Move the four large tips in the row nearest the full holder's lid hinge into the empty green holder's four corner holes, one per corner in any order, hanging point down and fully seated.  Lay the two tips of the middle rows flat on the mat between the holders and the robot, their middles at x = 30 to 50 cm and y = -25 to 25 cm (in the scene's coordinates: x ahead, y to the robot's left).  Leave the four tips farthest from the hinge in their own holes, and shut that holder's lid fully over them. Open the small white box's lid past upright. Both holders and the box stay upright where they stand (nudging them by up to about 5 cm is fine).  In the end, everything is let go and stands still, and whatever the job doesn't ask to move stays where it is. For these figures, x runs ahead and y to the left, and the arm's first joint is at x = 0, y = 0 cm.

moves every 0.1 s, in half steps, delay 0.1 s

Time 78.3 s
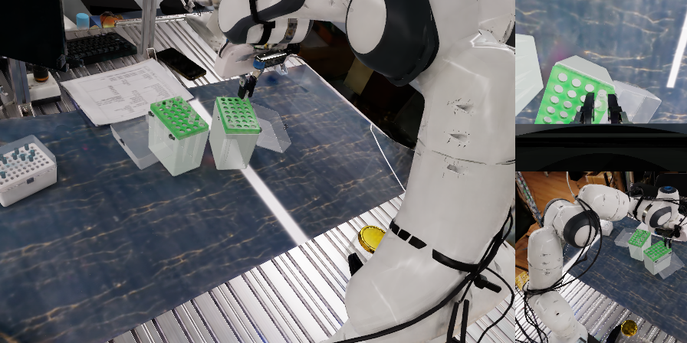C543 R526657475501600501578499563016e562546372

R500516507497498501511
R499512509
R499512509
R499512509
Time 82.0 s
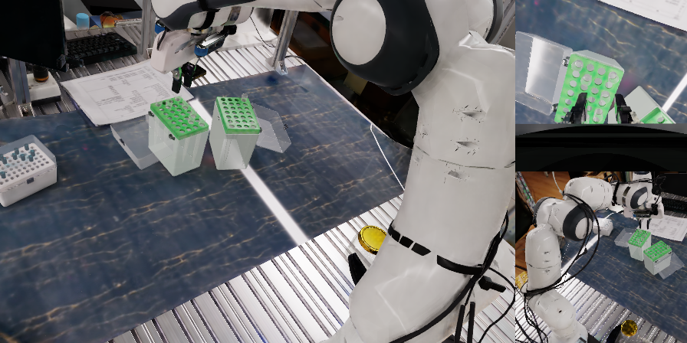C543 R487649458497600498550503587030e555545367

R467520499504488493500
R470522502504490493500
R472522503504490493500
R474520502506492492500
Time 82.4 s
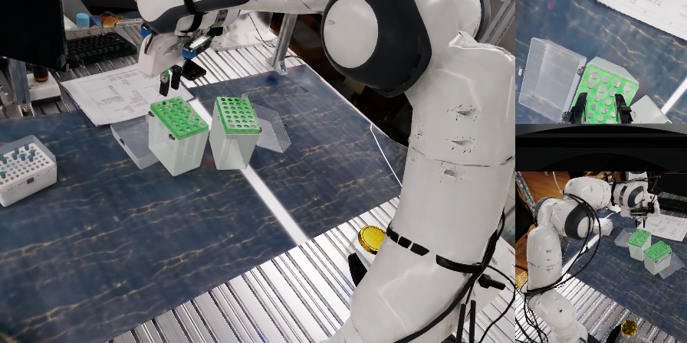C543 R482650456497600497545504589030e553547368

R478518504507492493500
R486514507507494493500
R487514508507496493500
R489516509507496493500
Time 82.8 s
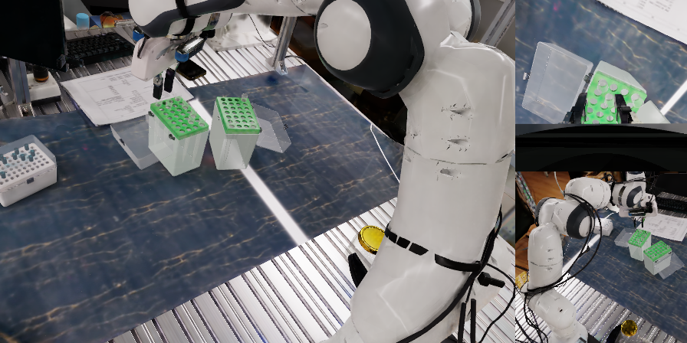C543 R479652454497600497543504590030e551548368

R489520509506496494500
R489520509506498494500
R491518511506498494500
R492514512508498496500
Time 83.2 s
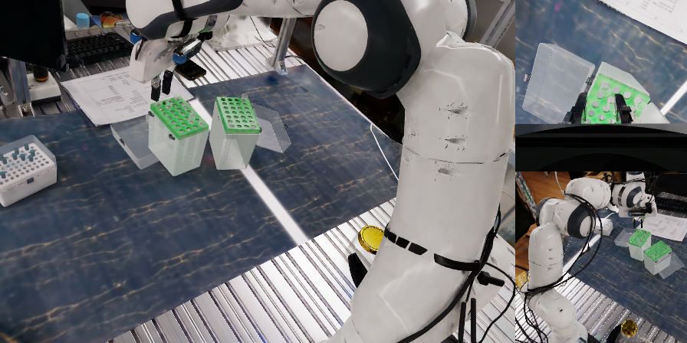C543 R478653454498600496542504591030e550549369

R494510513508498496500
R494508513508498496500
R494508513508498496500
R494508513508498496500
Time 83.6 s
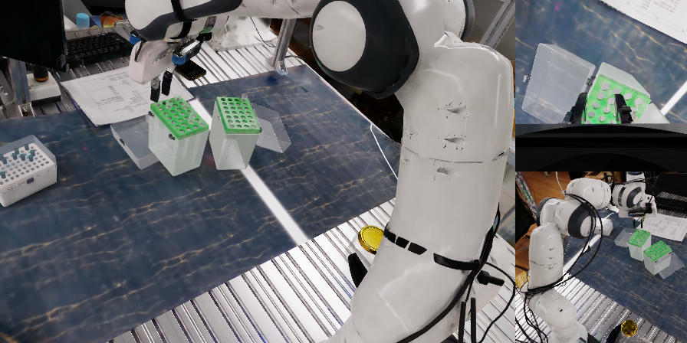C543 R478654454498600497542504591030e550549369

R493508510508500496500
R496506507505500496500
R498504503
hold
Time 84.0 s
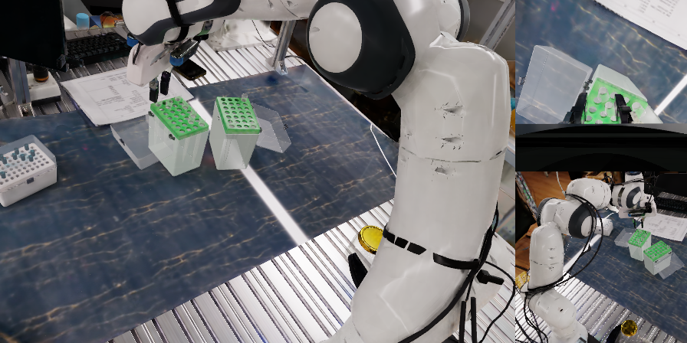C543 R477655455500600499540501592030e549550369

R502498504
R503498502
R504498501
R504500501
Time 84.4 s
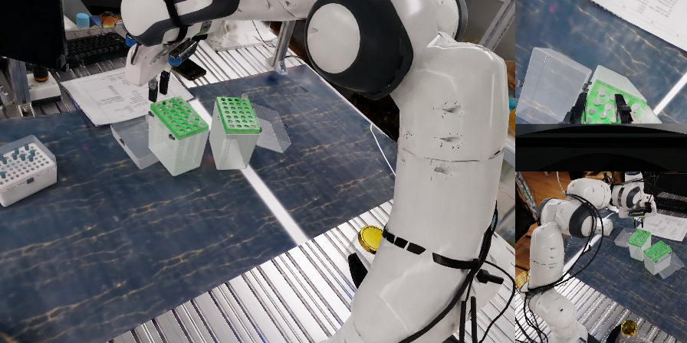C543 R477655455500600500541500591030e549550369

hold
hold
hold
hold
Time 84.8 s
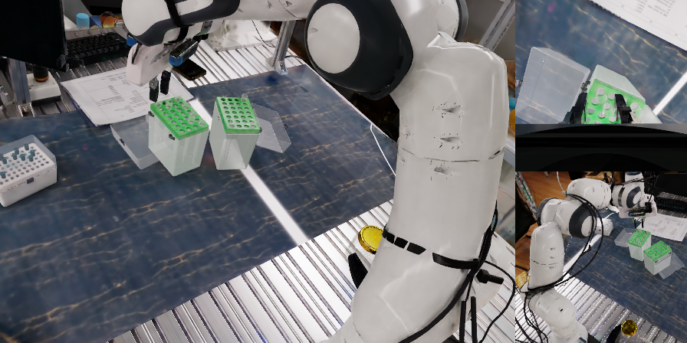C543 R477655456500600500541500591030e549550370

hold
R501506498
R503514499
R503520499
R503526499
R500528500
R500528500
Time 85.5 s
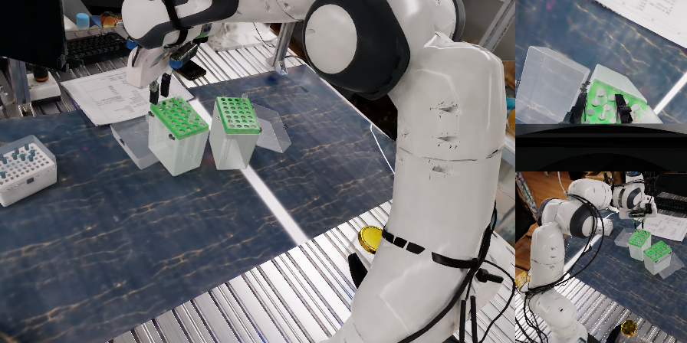C543 R477657456501600499541500591030e549551370

R500520500
R501512498
R501504498502500501495
R501502498502500501495
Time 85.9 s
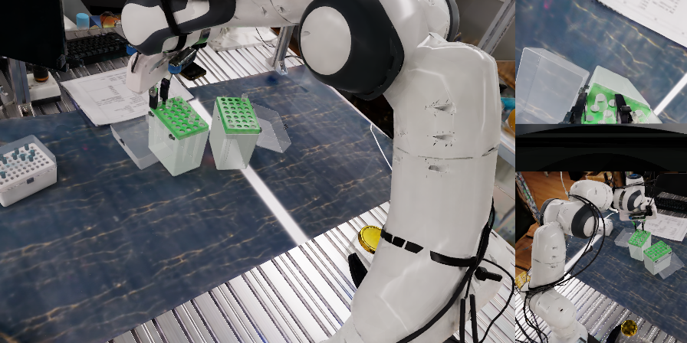C543 R477660456501600499541501591029e548552371

R501500498502500501490
R501502498502500501490
R504502498502500501490
R504502498500500500491
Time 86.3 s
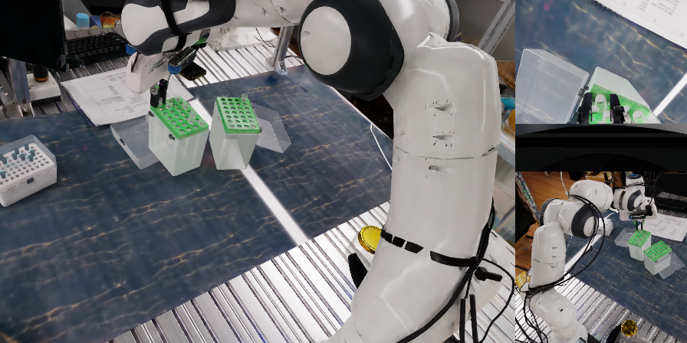C543 R477660456500600500541500591016e548552371

R505500496500500500492
R505500496500500500493
R505500496500500500495
R505500496500500500495
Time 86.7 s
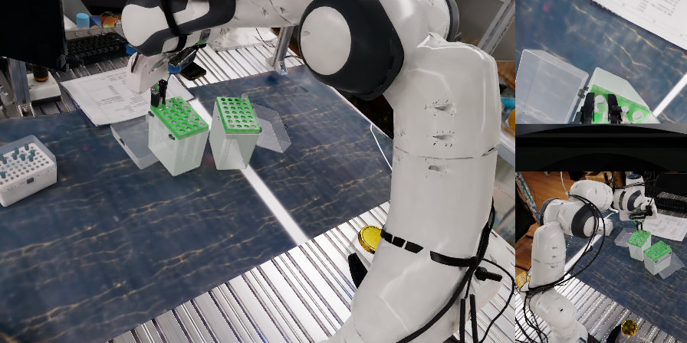C543 R477660456500600500541500591013e548552371

R507490493498500499505
R509478489
R509446489495500497500
R508414488
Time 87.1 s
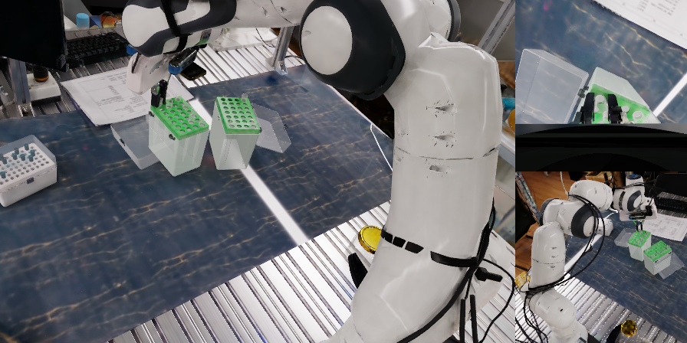C543 R477660456500600500541500591013e548551370

R506384492
R499364497
R496360499
R492362502
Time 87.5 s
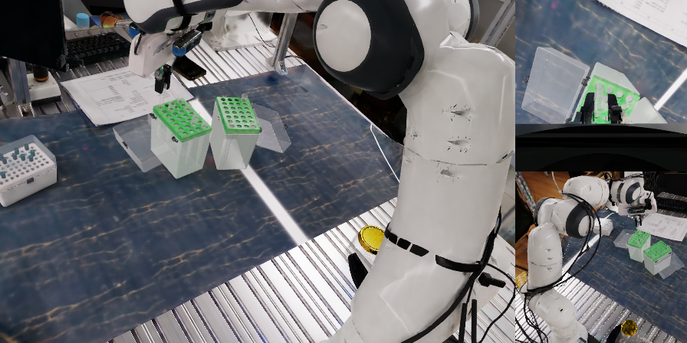C543 R479646455502600499541500591014e551547367

R491368503
R489372505
R501380513
R515388520498498503500
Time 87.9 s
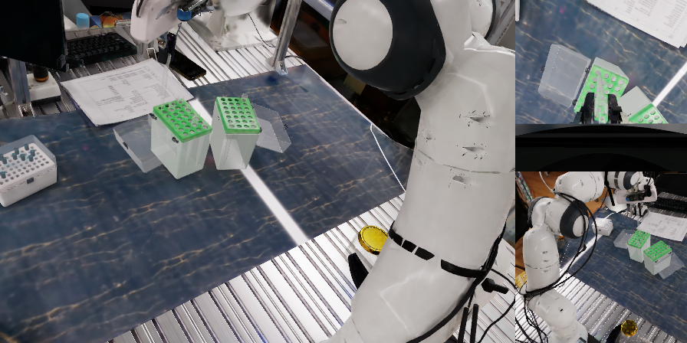C543 R479628455502600500542499591014e554544364

R539414531
R561436541499494504500
R567456540498492503500
R573474539498490503500
